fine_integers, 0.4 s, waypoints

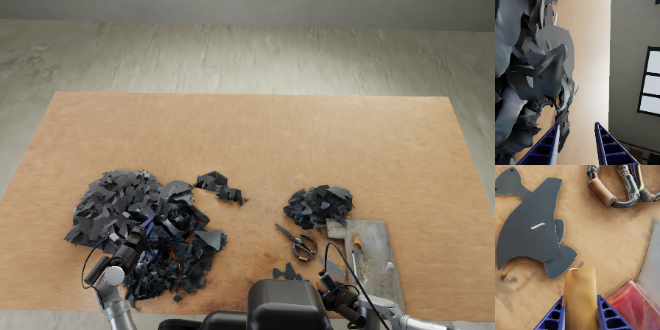R 210 -244 75, 41 34 -85, 63 -77 -1, 28. L 416 466 185, 90 -16 -41, 40 -7 91, 33. Camera 64 44 1333, 49 3 -87, 5 -100 0
20967,-24411,7512,-26812,-9525,-7658,2842,41618,46592,18486,16161,13517,8808,3336

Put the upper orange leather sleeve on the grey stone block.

18893,-39208,7601,-27716,-7883,-7859,2112,41618,46597,18493,16180,13511,8817,3394
